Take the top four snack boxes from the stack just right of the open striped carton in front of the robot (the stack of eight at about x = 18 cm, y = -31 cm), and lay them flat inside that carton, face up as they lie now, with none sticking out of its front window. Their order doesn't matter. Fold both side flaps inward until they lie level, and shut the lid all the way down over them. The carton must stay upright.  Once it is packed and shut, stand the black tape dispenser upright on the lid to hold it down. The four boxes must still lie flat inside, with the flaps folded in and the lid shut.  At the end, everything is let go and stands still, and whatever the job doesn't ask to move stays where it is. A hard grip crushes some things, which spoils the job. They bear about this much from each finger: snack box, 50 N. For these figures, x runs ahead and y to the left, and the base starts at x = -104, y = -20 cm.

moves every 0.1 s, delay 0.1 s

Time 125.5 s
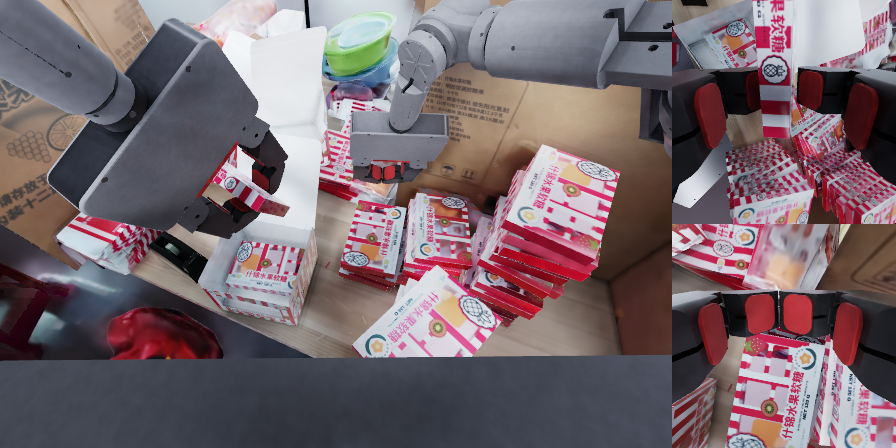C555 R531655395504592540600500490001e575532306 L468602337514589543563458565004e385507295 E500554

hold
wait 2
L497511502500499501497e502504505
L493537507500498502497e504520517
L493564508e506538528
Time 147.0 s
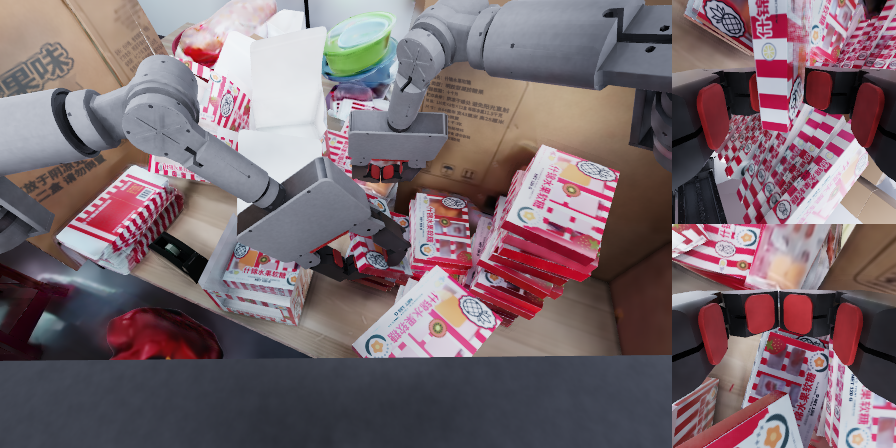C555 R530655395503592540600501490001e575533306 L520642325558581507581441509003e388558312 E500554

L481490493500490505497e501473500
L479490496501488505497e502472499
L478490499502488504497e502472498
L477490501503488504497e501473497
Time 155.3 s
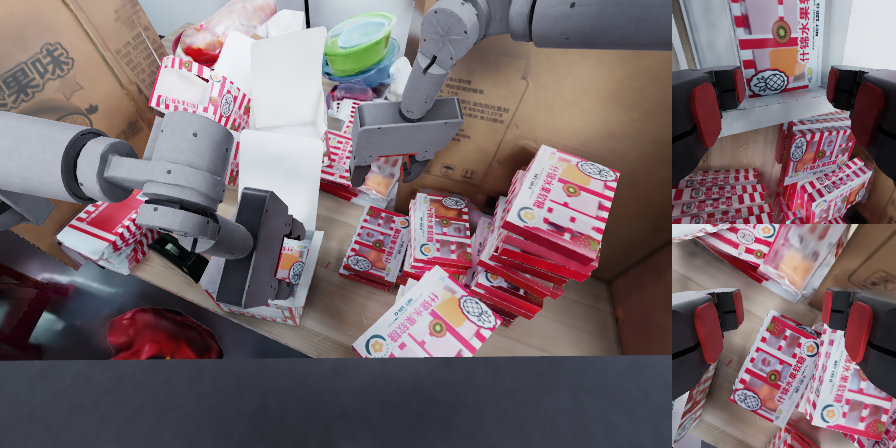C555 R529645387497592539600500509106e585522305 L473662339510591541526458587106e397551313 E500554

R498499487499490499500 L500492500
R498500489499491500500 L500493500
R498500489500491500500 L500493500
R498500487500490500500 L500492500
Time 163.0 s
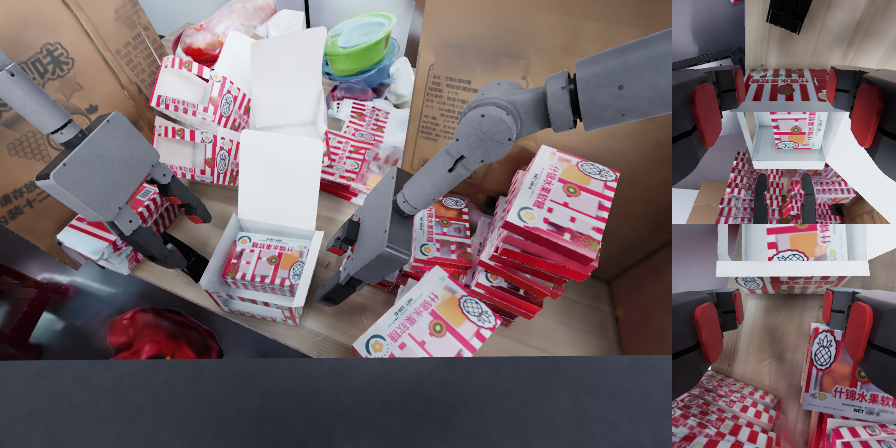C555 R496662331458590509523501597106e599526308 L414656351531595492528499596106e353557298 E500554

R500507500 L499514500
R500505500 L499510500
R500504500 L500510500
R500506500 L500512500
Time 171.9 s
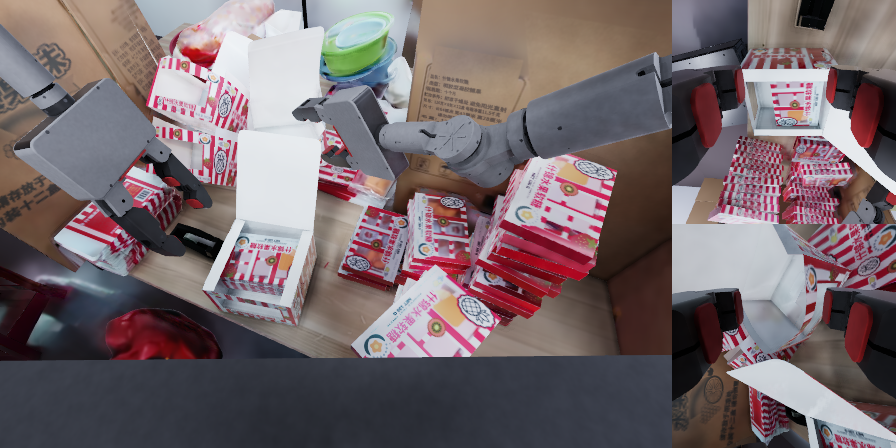C555 R483634412452554569550582472106e590535311 L419640348530595493526499597106e355550297 E500554

R496502499
hold
hold
hold
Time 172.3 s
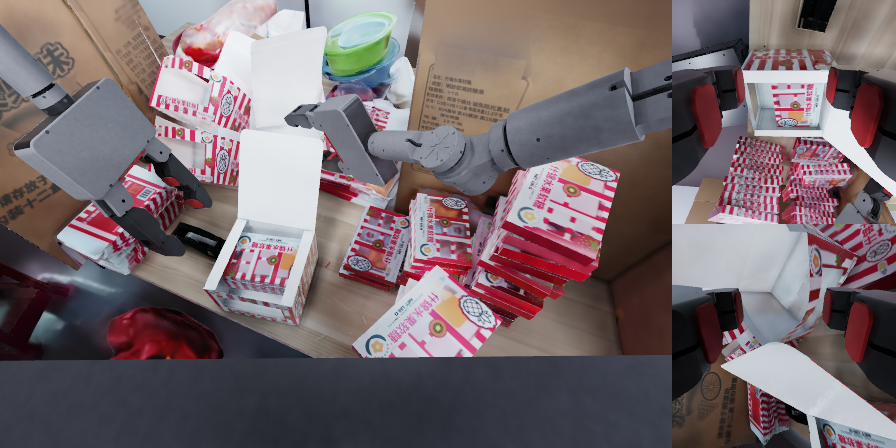C555 R481636412452553569550582472106e587537311 L419640348530595493526499597106e355550297 E500554

R497494494499498501500e504494499
R491482477496496502500e509478495
R484467455493494503500e513460489
R481458437491492504500e516449482
R483458429491492504500e517447478
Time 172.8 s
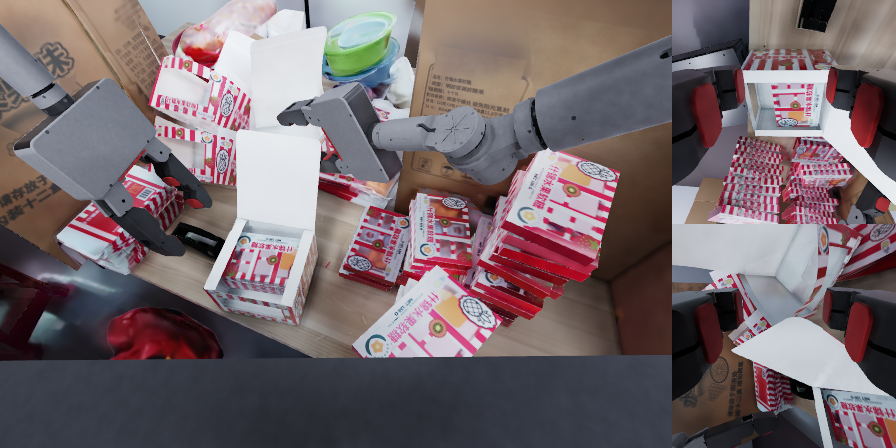C555 R477627399446556562549581469106e591527308 L419640348530595493526499597106e355550297 E500554

R488465434492493503500e515455477
R494477456495495502500e510471484
R498490482e504488493
R500498497
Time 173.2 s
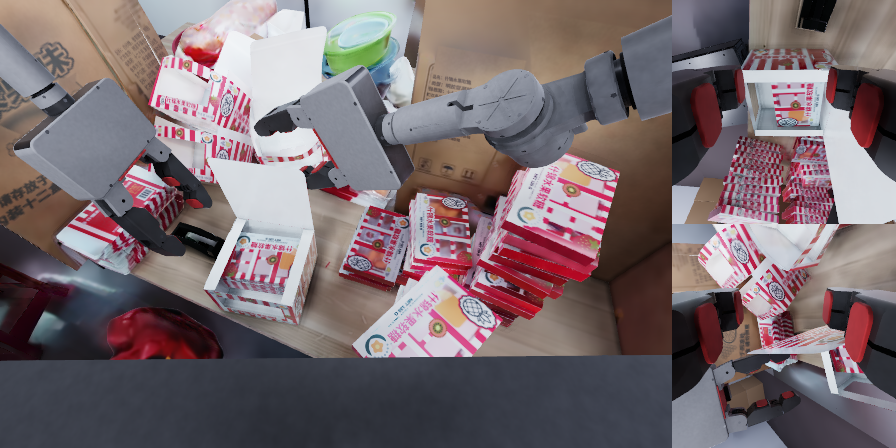C555 R472615376438560551549580466106e596511301 L419640348530595493526499597106e355550297 E500554

hold
hold
hold
R485528466497494497500e489507504
R461576398491481493500e474525513
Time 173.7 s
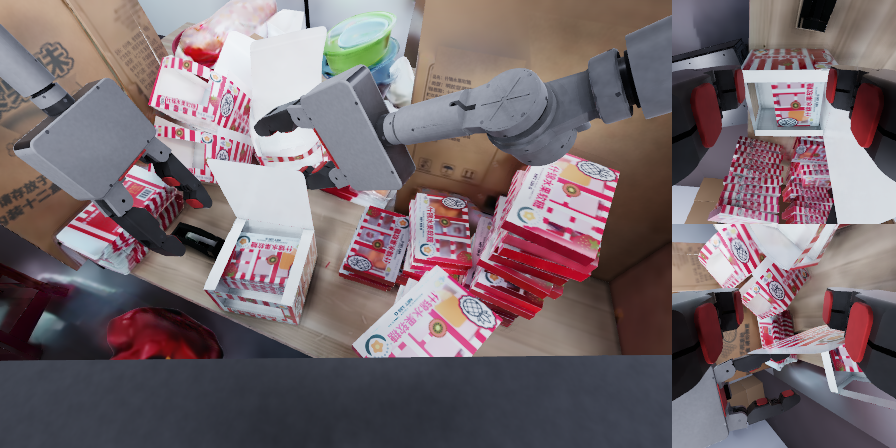C555 R471616374438560550550580466106e595512301 L419640348530595493526499597106e355550297 E500554

R469560416493485495500e480521510
R480542431494488496500e485517507
R489519466498494498500e492509504
R495509483498497499500
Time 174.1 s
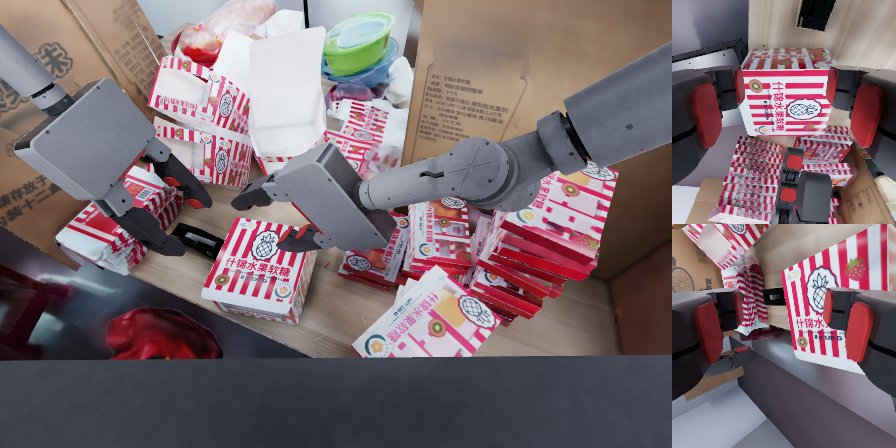C555 R460638343434568532561573470106e588519304 L419640348530595493526499597106e355550297 E500554

hold
hold
hold
hold
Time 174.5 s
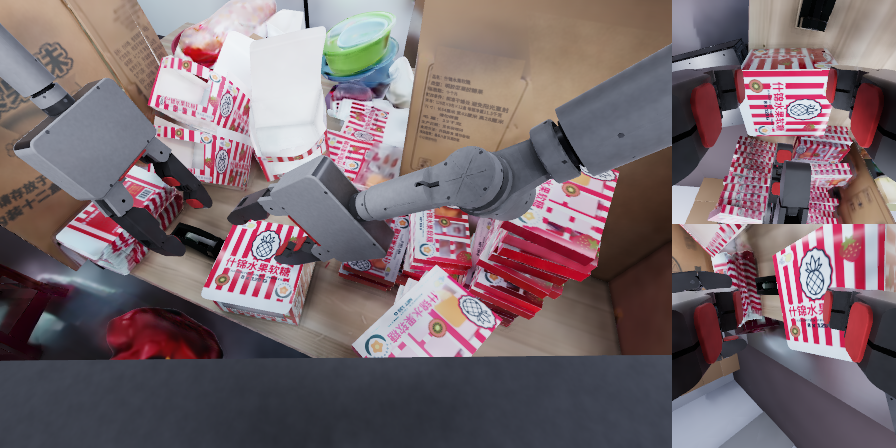C555 R460639341434569530562572470106e587520305 L419640348530595493526499597106e355550297 E500554

R500505498
R499511496500499500500
R498513495500498499500
R498513496
R498513497500499499500
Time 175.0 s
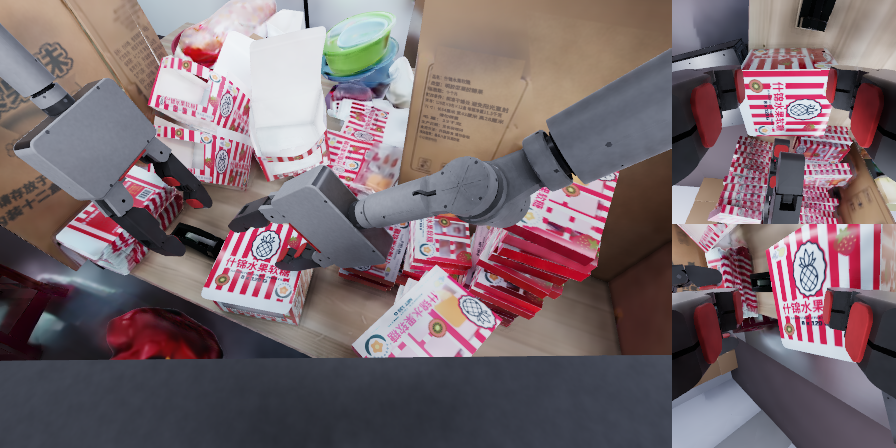C555 R460643339434570529563572470106e587523306 L419640348530595493526499597106e355550297 E500554

R499514496499498499500
R499514497
R499513497
R499510497500499500500
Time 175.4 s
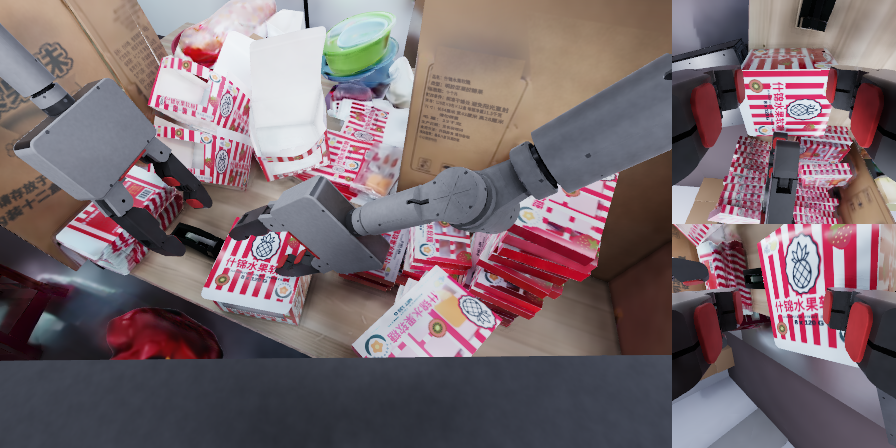C555 R459649338434570527564571471106e586527307 L419640348530595493526499597106e355550297 E500554

R499508498
R500504500
hold
R502495500
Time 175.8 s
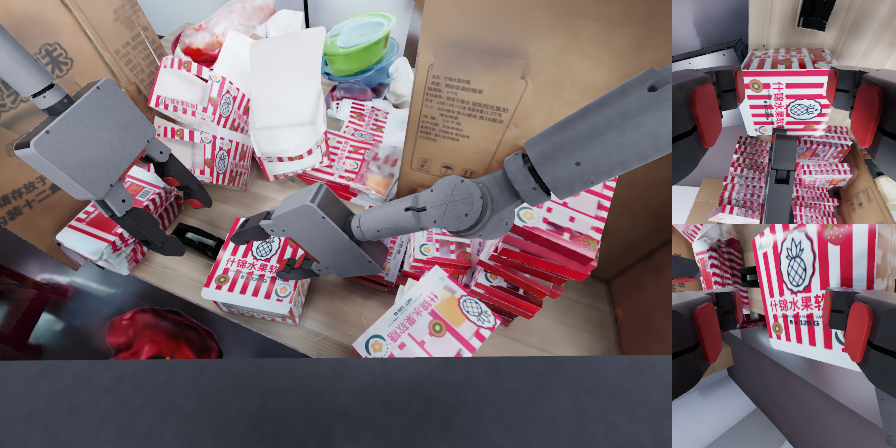C555 R459651337434570527565571472106e586530308 L419640348530595493526499597106e355550297 E500554

R503489499
R504486499
R504486499
R505486499
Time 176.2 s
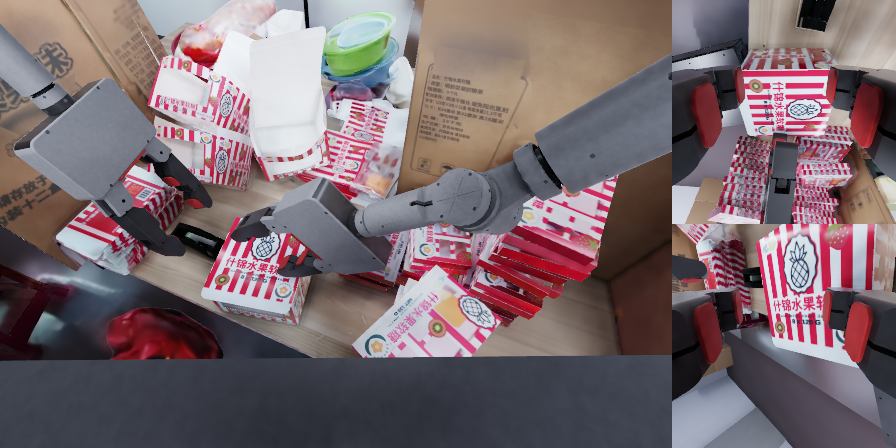C555 R460648337434570527565571473106e587526307 L419640348530595493526499597106e355550297 E500554

R505486499
R504486500
R504487500
R502492499
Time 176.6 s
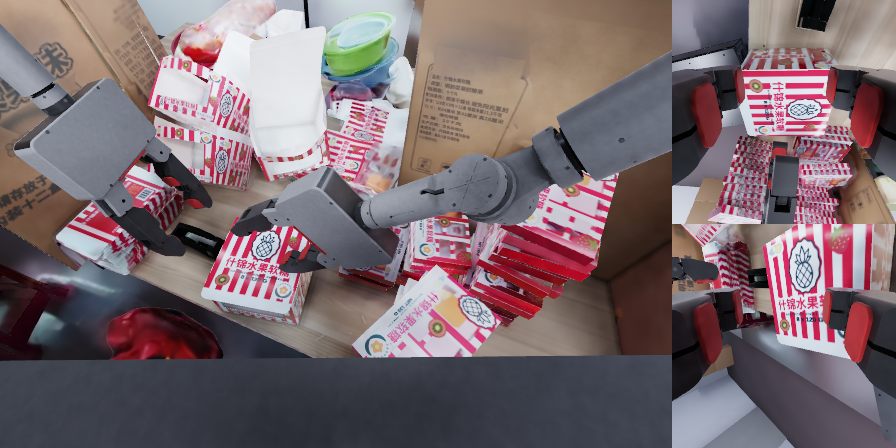C555 R462642337434570527565571473106e589521305 L419640348530595493526499597106e355550297 E500554

R501497500
hold
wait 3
R504500504500500499500e501497498
R516500516500500497500e506492497
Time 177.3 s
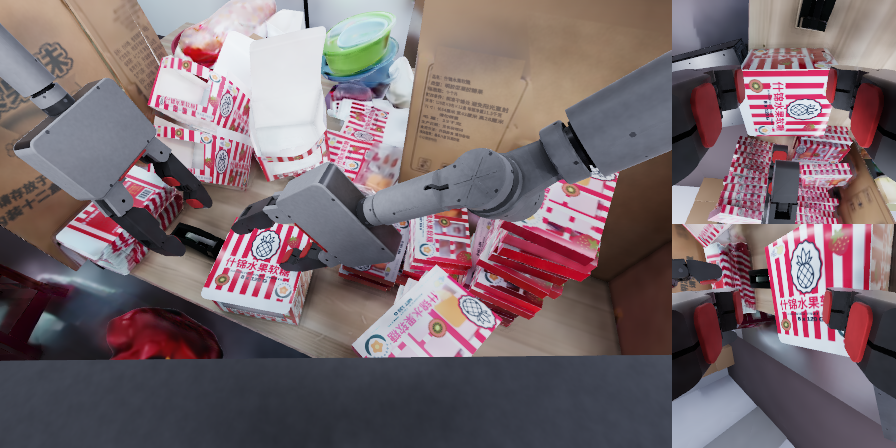C555 R462641337434571527565571473106e590519305 L419640348530595493526499597106e355550297 E500554

R533498531500501495500e515488495
R549494544499503494500e523484493
R561489549498504494500e528481490
R569482549498504494500e532480487
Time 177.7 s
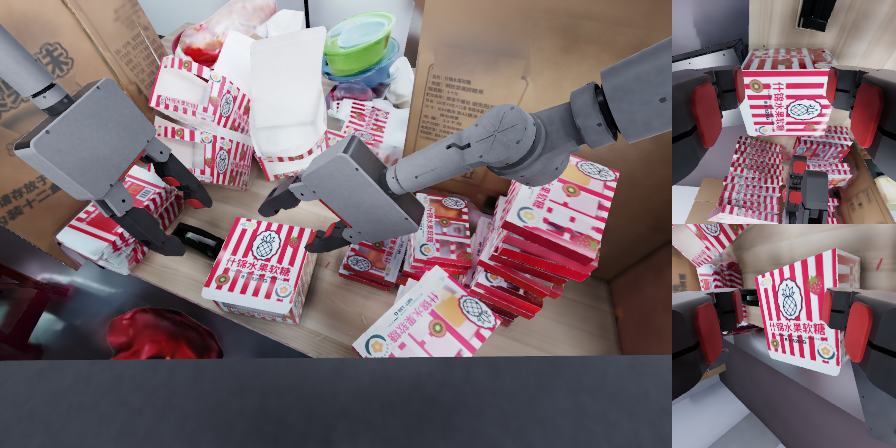C555 R478640350440575527569566470106e596514302 L419640348530595493526499597106e355550297 E500554

R574478544498504495500e533480485
R574474537498505496500e532481483
R568471529497505497500e530483483
R559472521497504498500e525487484
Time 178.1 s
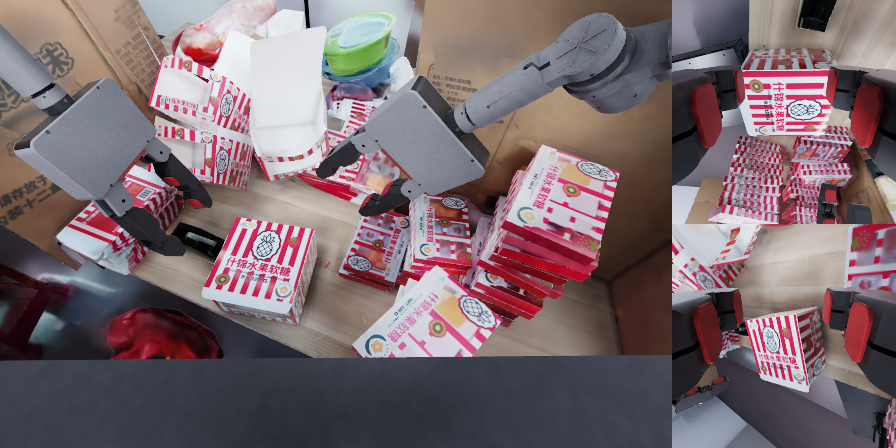C555 R508631368448580528572559464106e609506296 L419640348530595493526499597106e355550297 E500554

R544478512497503499500e519490487
R527487506e511494492
R510495502e504498497
R502498500
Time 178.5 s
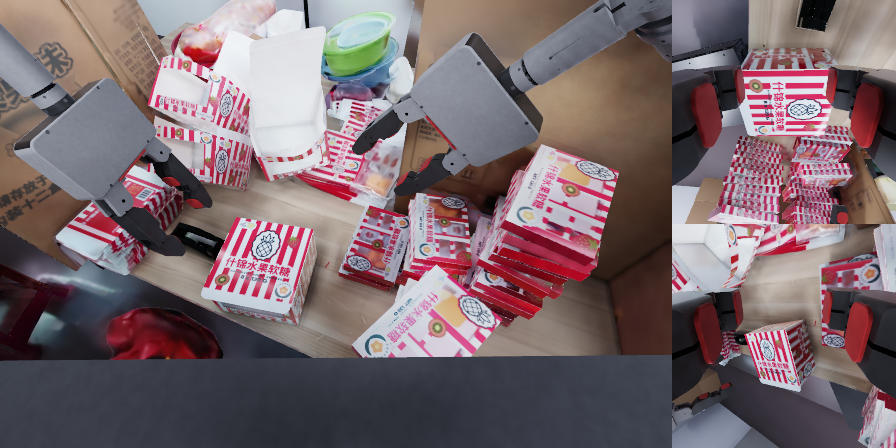C555 R524623373450582528571557459106e616502291 L419640348530595493526499596106e355550297 E500554

hold
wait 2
L496510508502501502500e504503503
L484536526504505508500e517511512
L470562543506509515500e533519521
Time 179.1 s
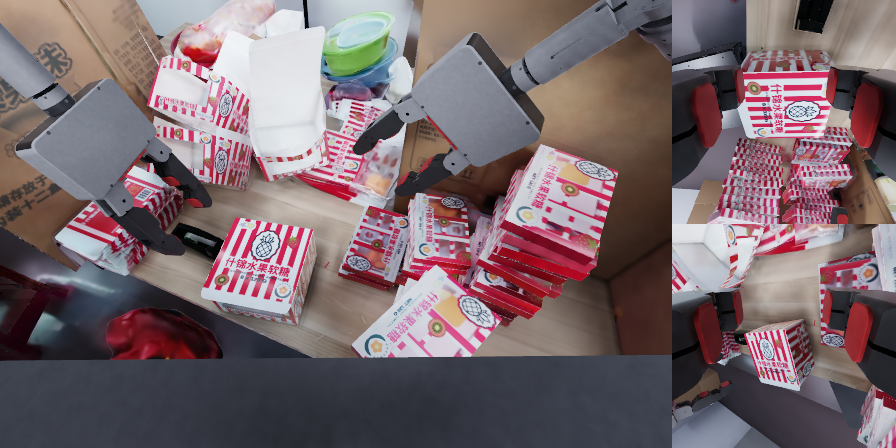C555 R524623373450582528571557459106e617502291 L418640349529595494527498596106e355550297 E500554

L461573545506512520500e541525522
L462565535505513519500e540526518
L474543520503510513500e526519510
L489518508501504505500e512508504
